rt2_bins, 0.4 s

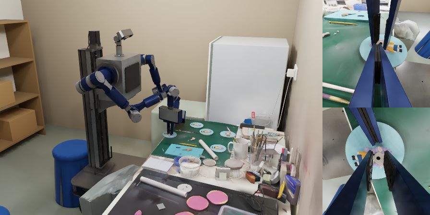R 353 3 22, 0 0 -100, 97 -25 0, 16. L 354 45 23, 16 -90 -41, -98 -18 0, 0. Camera 902 -1676 845, -32 88 -34, 94 34 0

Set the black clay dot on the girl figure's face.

0 128 128 136 128 128 128 212 128 127 129 132 129 127 255
